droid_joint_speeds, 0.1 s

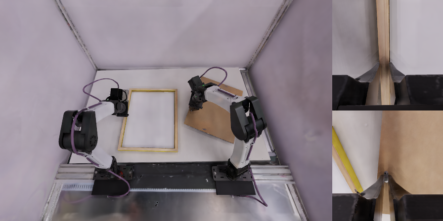R joints 24 110 79 -38 5 39, 368 -125 58, 35 6 -94, -23 -96 -15, 7. L joints -3 96 51 -17 -2 -1, 344 293 27, 47 1 -88, -2 -100 -2, 15. Camera -120 10 856, 51 3 -86, 1 -100 -3

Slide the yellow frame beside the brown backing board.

[0.07, -0.13, -0.11, 0.01, 0.00, 0.01, 1.00, -0.34, -0.04, -0.04, -0.01, -0.13, -0.30, 1.00]
